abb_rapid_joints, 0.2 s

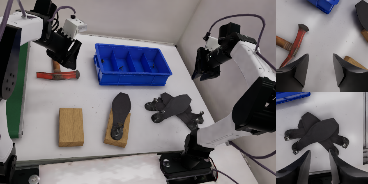R joints -18 72 69 -56 -5 -8, 269 -380 204, 48 -8 -87, -17 -99 -1, 36. L joints -17 95 72 -29 35 25, 361 108 155, 31 -69 -65, -83 -53 16, 46. Camera -267 192 715, 61 -39 -69, -25 -92 30
T_ROB_R: MoveAbsJ [-18.4,72.1,69.4,-56.2,-4.6,-7.6], vmax, fine, tool0;
T_ROB_R: g_MoveTo 35.5;
T_ROB_L: MoveAbsJ [-16.7,95.3,71.9,-28.8,34.8,25.2], vmax, fine, tool0;
T_ROB_L: g_MoveTo 46.3;

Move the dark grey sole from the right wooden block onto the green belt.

T_ROB_R: g_MoveTo 36.1;
T_ROB_L: MoveAbsJ [-22.2,91.1,71.2,-32.9,39.6,29.2], vmax, fine, tool0;
T_ROB_L: g_MoveTo 46.2;
